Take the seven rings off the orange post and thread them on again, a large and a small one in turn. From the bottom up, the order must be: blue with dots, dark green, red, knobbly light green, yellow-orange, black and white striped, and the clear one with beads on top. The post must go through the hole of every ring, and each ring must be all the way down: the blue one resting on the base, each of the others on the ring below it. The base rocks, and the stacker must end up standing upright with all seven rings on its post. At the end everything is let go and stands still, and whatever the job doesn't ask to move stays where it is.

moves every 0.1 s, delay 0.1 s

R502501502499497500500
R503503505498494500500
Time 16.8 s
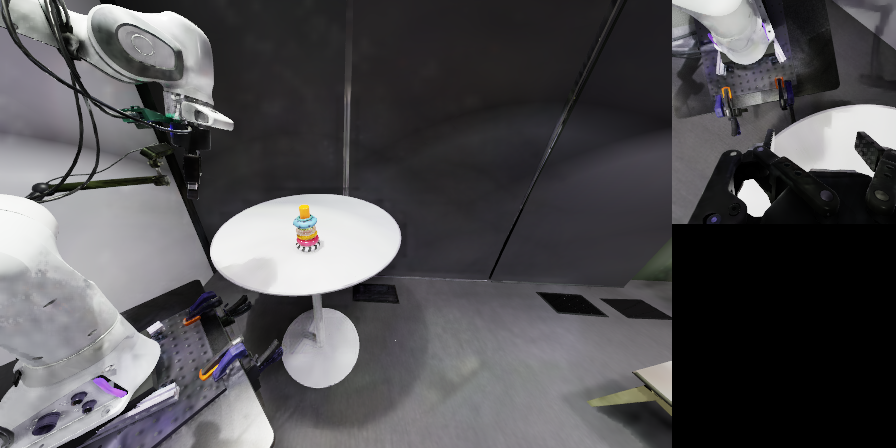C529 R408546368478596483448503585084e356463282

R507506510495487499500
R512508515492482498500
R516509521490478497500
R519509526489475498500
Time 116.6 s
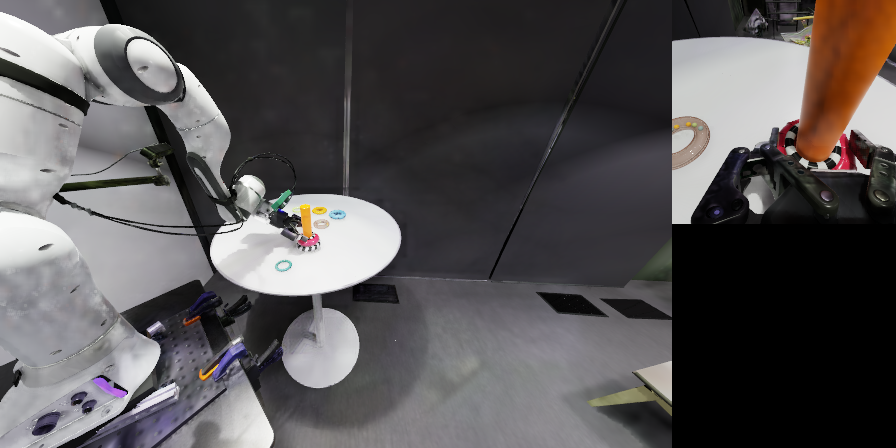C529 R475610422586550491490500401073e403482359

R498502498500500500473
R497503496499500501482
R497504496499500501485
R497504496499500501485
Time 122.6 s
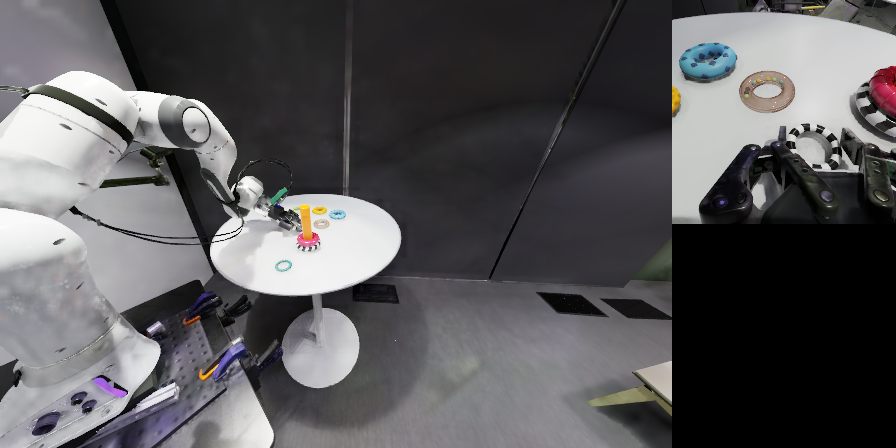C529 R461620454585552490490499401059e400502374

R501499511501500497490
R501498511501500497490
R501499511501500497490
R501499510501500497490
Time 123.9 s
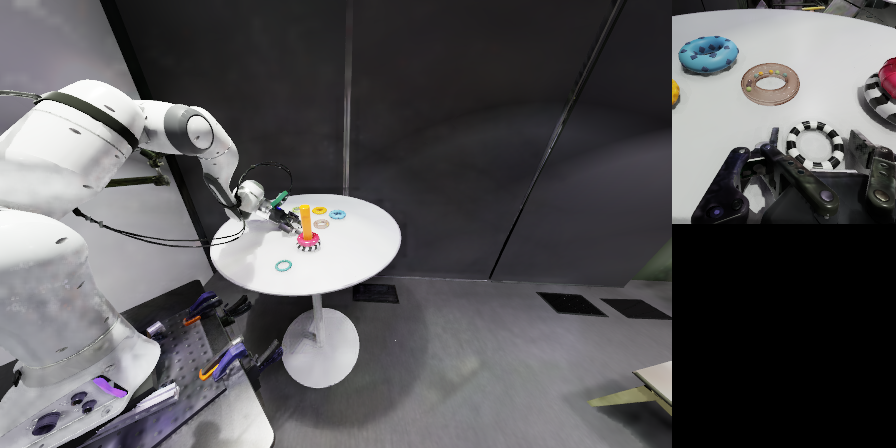C529 R461623456585551491490499401074e400506376

R501494503
R501495501
R501496499
R501497498
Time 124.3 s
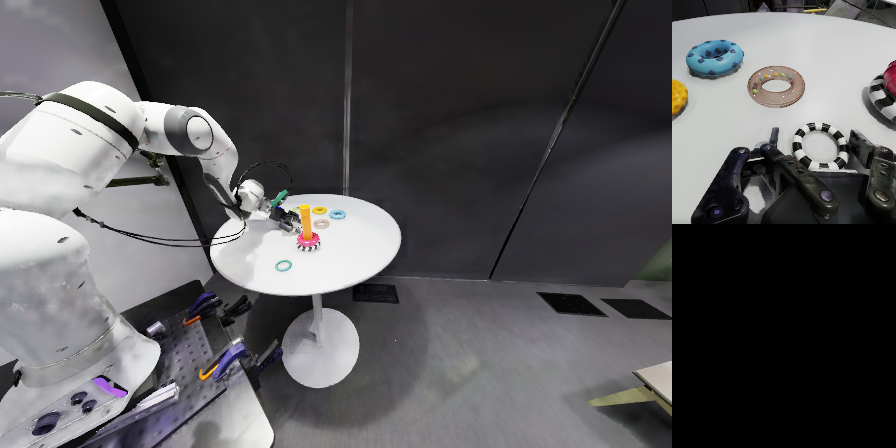C529 R461623458586551492490501400074e399507376

R500498498
R500498498
R499499498
R499499499
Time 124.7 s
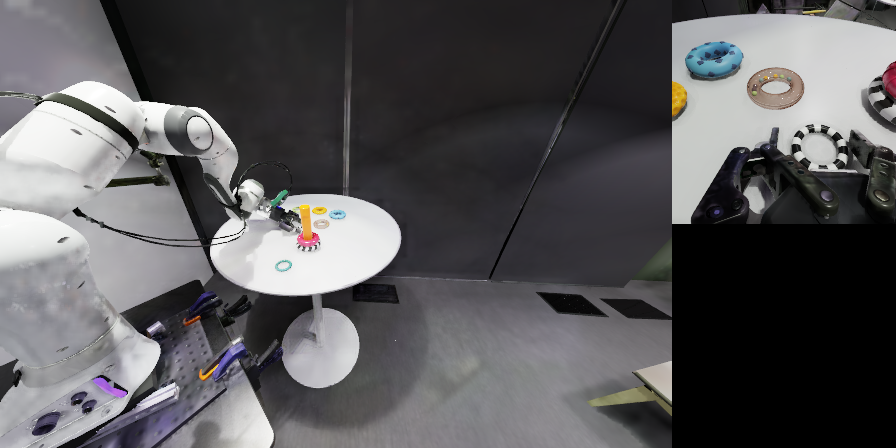C529 R461622457586550491490500401074e399506376

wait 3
R493492500
R486485500
R477473498502501500462
R469464494504503501462
R474466486510508502465
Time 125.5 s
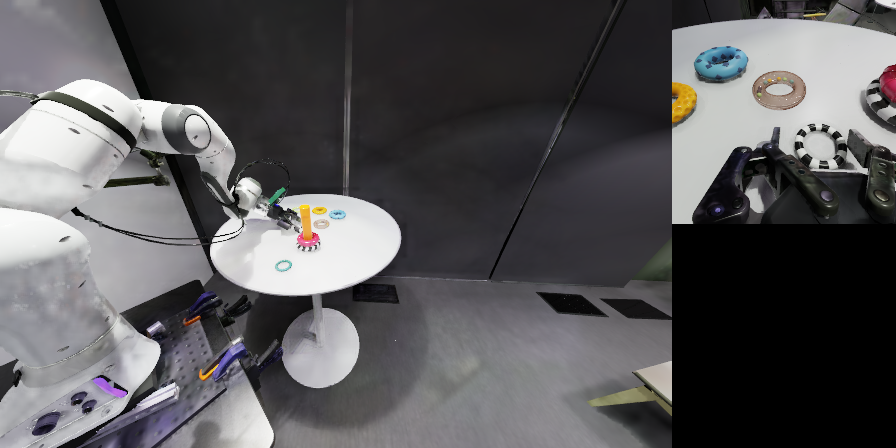C529 R458619459587549492490502400067e397505376

R481471478515513503474
R490477471519516503483
R495481467521517503491
R496484465522517503500
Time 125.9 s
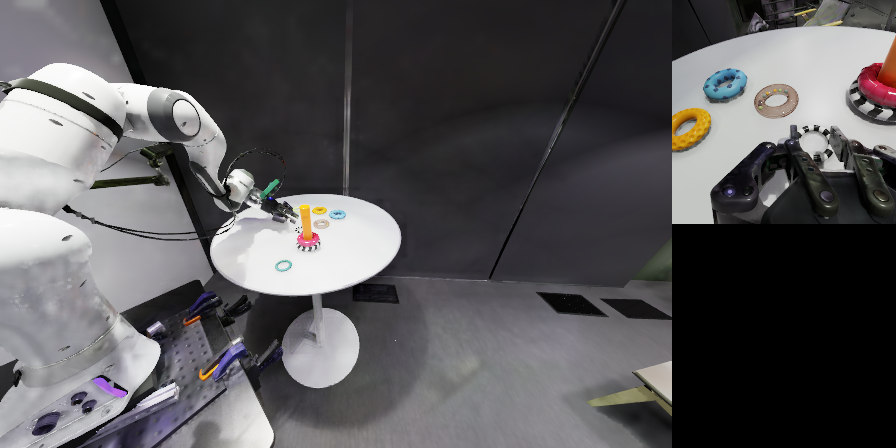C529 R453610457586550491480517403036e395498373

R497484464523517503500
R496486465523517504500
R496487466523517505500
R496490467524517505500
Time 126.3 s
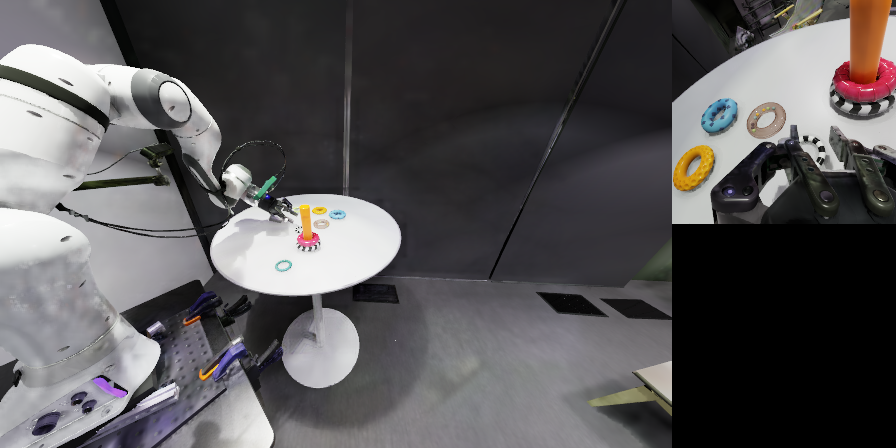C529 R453605450585551489466538414036e395491369

R496492468524517505500
R496495468524517505500
R495497468524517505500
R495499468524516505500
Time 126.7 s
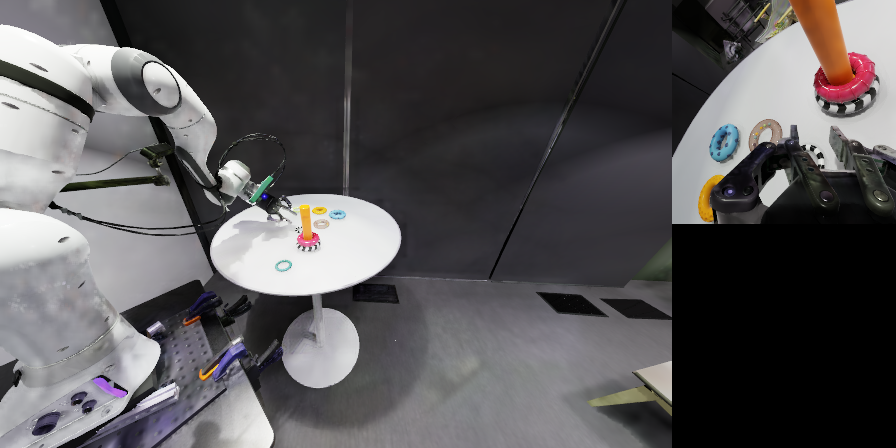C529 R453602444583555488453557432036e395485364

R495500468524516505500
R495502468524517505500
R495502468524517505500
R495504469524517505500
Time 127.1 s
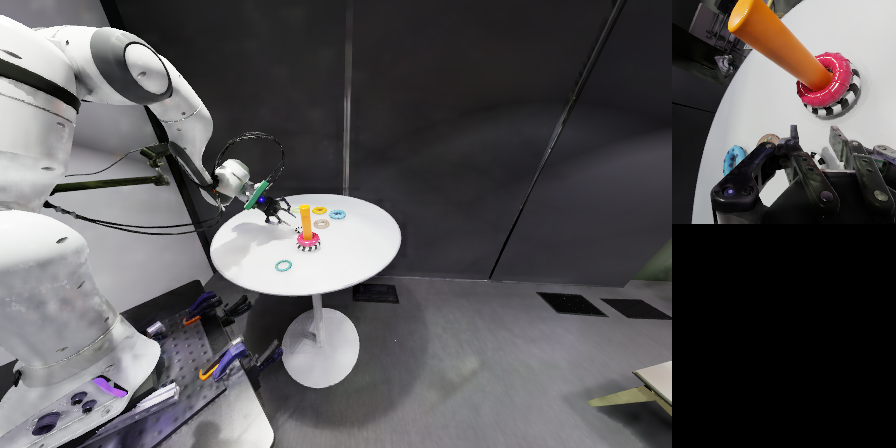C529 R453603438581558489444570456036e395480360

R495505470523516505500
R496504476517512504500
R496503478515510504500
R496502481514509503500
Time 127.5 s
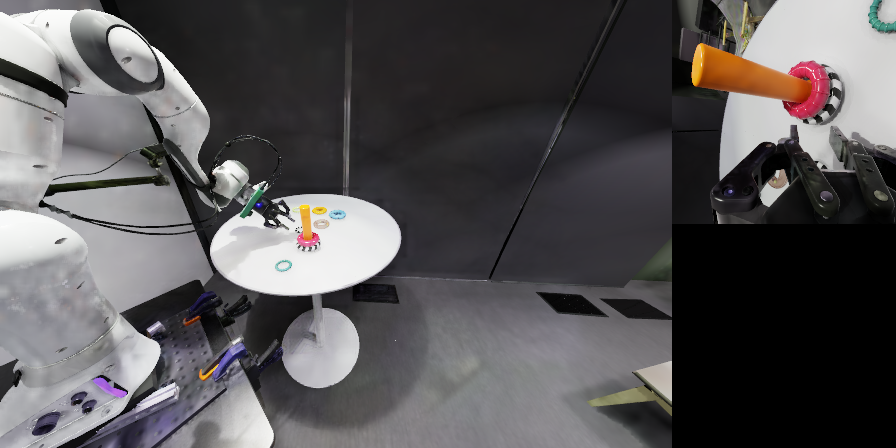C529 R453604432578561489438576480036e395477357

R497502482513508503500
R498502484512506503500
R498501485511506503500
R499501485511506502500
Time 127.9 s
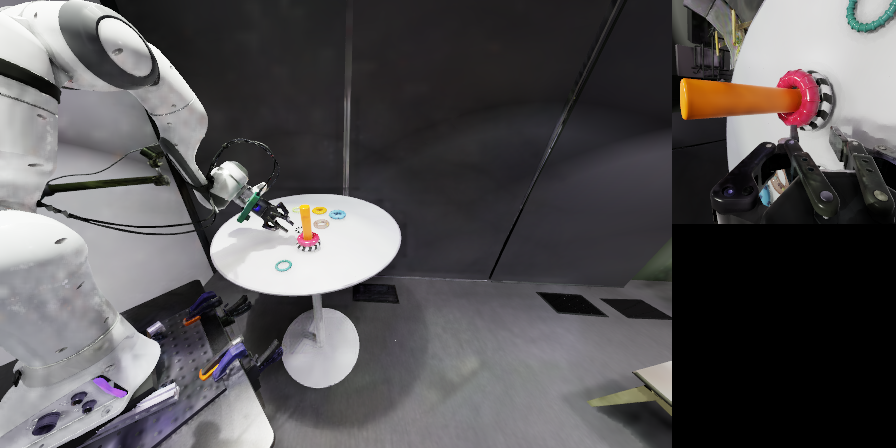C529 R452605428577563490436577495036e395476355

R499500488509504502500
R499500490507503502500
R499500491506502503500
R499500492505501503500
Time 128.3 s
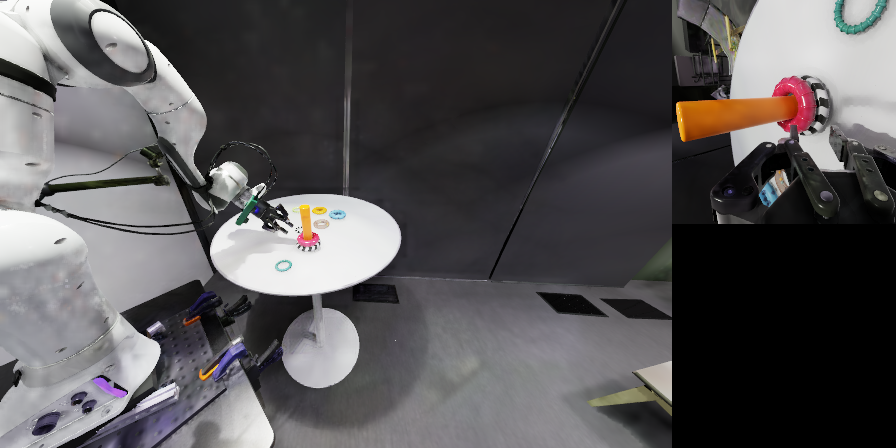C529 R452606426576564491436577504036e395475354

R500499493503500502500
R500499494502499502500
R500499495
R499499495502499502500
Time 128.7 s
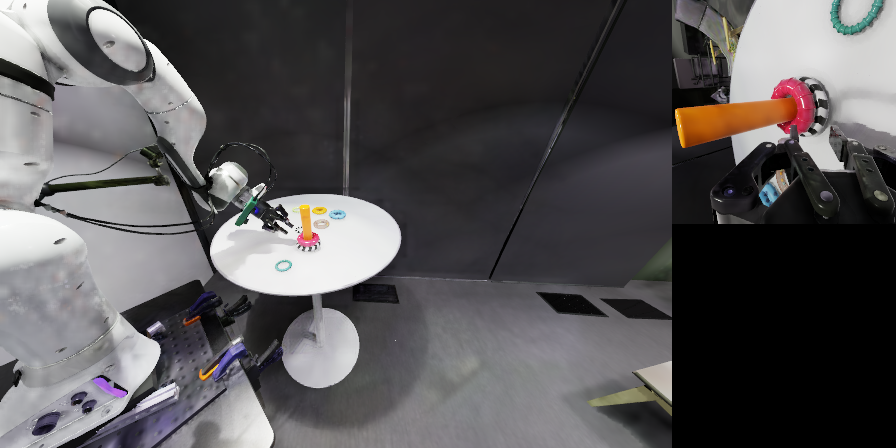C529 R452606426576564491436577506036e395474353

R499499495502499502500
R500498495
R500498496
R500498498
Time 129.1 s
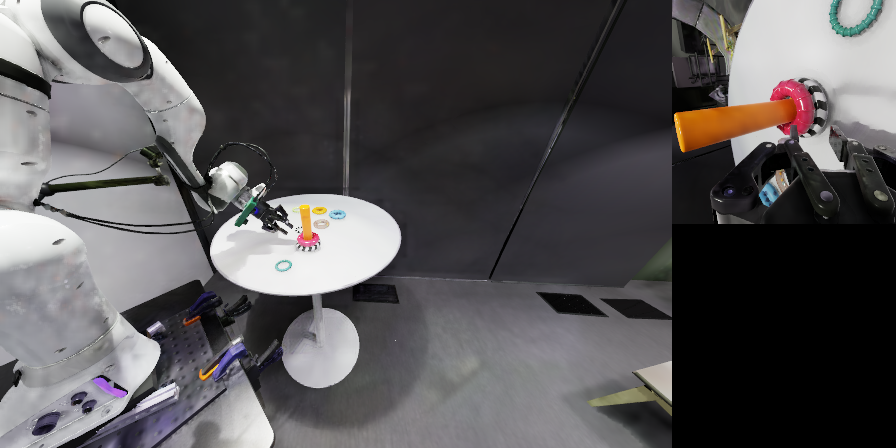C529 R452606425575565492435576507036e395474352

hold
hold
hold
R500502501
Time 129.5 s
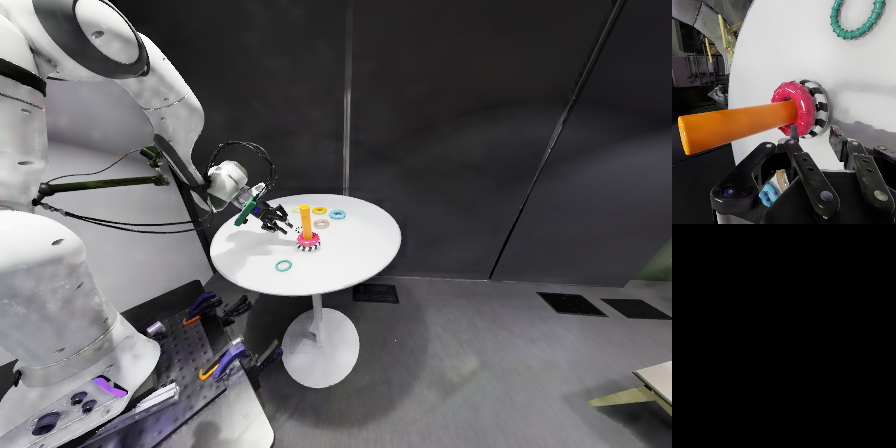C529 R452605424575566493435575507036e395473351

R500502501
R500502501
R500502501
R500502501
R500502501
R500502501
R500502501
R500502501
R500502501
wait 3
R500499502
R500499502
R508505501
R515510500
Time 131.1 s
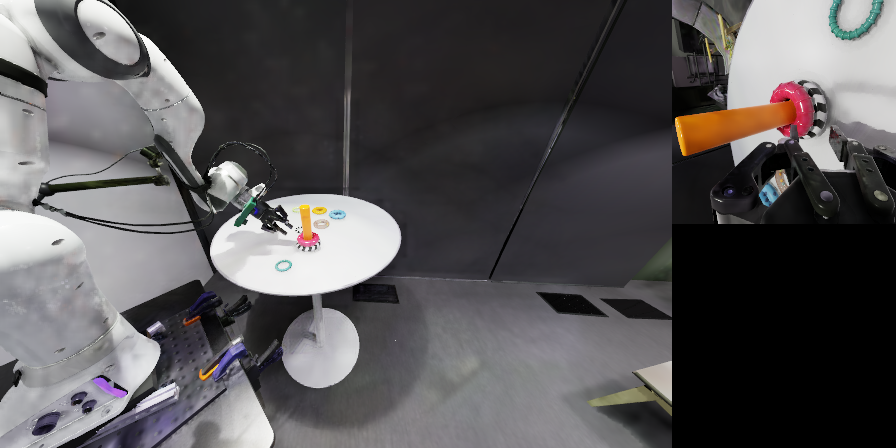C529 R452606424575566493435575507036e395473351

R520515499
R522517499
R519515500
R516513501
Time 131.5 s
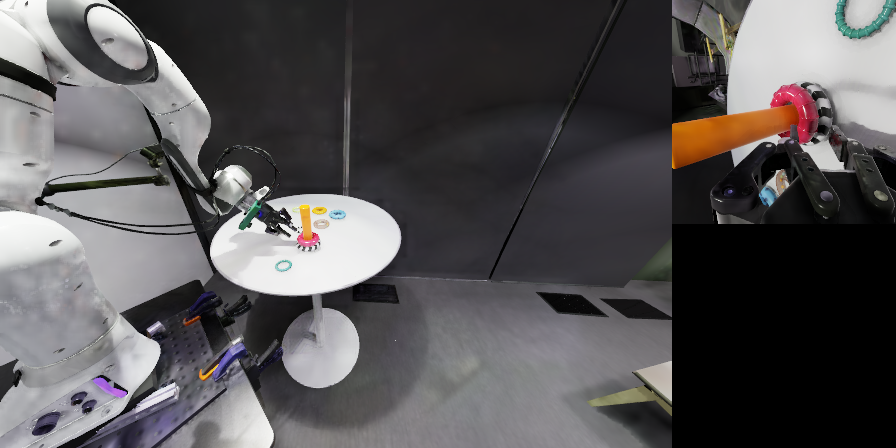C529 R456609423576565493435576506036e397475353

R512510502
R511509502
R510508502
R510508501
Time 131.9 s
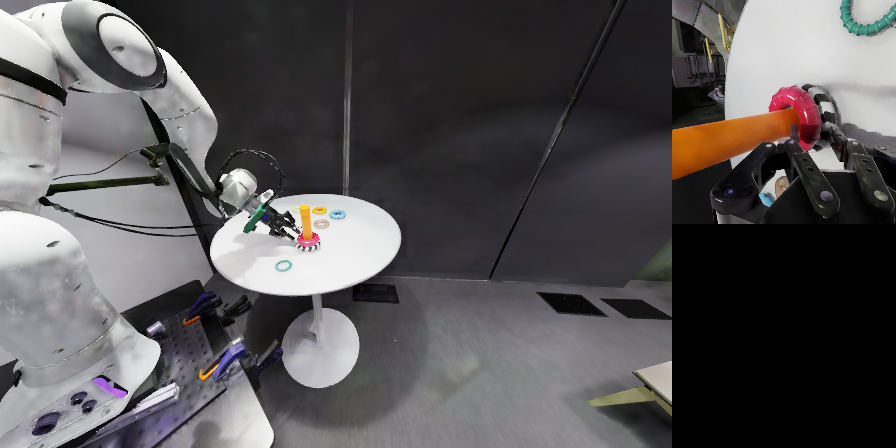C529 R459612423576565493435576506036e399477355

R511508501
R510507501
R507504502
R505503502
